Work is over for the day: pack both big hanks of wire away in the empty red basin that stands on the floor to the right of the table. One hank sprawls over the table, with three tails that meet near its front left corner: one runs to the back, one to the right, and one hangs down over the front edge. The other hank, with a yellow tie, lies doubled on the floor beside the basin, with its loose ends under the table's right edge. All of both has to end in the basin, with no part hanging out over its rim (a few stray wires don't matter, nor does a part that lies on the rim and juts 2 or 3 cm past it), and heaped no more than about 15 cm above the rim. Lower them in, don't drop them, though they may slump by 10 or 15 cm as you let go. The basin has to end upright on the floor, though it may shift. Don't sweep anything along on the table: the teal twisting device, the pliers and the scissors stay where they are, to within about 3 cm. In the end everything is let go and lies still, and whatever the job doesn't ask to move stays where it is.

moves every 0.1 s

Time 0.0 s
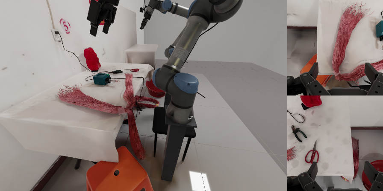C531 R497507605453588510518499598087 L458510373455588512518496598088

L497512498500500498500
L492543493500499493500
L487587489499498486500
L491627490498497479500
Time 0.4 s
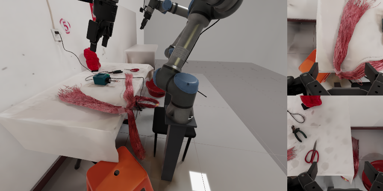C531 R497507605453588510518499598087 L456523371461592511517495598088

L504649498496497476500
L522652506495498475500
L536636512493499478500
L541607512493500482500
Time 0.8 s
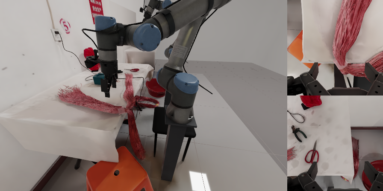C531 R497507605453588510518499598087 L463581373493600504513497599088

L533568509494500488500
L517530504497500494500
L504507501
hold
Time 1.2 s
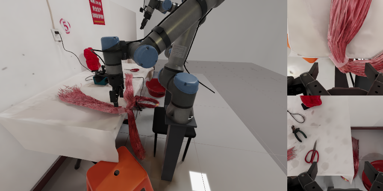C531 R497507605453588510518499598087 L470593375501600500513500599088

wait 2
L499505500500497501500
L500510500500495501500
L501514500501493500495
L501514499501493500495
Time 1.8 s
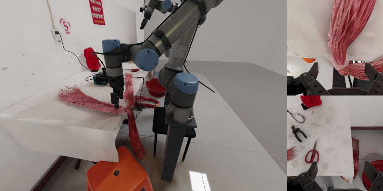C531 R497507605453588510518499598087 L470596375500600500507500600085

L501513499500493500495
L501510499500495500500
L501509500500496500500
L500508500500496500500
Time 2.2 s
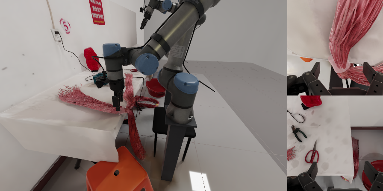C531 R497507605453588510518499598087 L470599374500600500501500600083

L501509500500495500500
L501508499500496500500
L501508500500496500500
L500507500500497500500
